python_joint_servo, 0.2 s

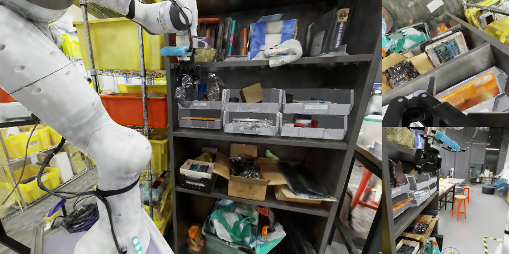R joints 8 -32 7 -123 10 100 7, 392 154 645, 9 13 -99, -10 99 12, 88. Camera -95 -414 672, 64 71 -28, 74 -67 -1
arm.servo_j([0.145, -0.557, 0.117, -2.147, 0.180, 1.740, 0.128])
arm.gripper.move(0.088)

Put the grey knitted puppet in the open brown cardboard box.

arm.servo_j([0.079, -0.685, 0.117, -2.212, 0.067, 1.848, 0.150])
